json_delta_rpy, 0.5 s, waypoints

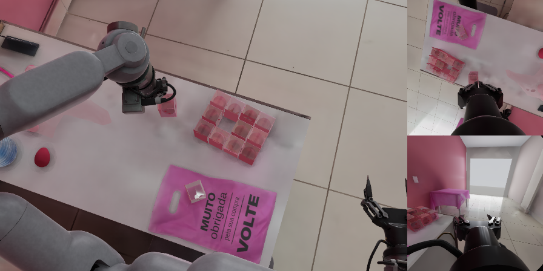R 420 -332 147, 94 23 -27, 25 -97 2, 88. L 435 265 150, 14 -6 -99, -35 93 -10, 2. Camera 104 26 1110, 28 9 -96, 32 -95 0

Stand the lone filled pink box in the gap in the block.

{"left": {"position": {"x": 2.0, "y": -5.1, "z": 16.1}, "rotation": {"roll": 0.6, "pitch": -0.1, "yaw": 5.0}, "grip": 0.01}}
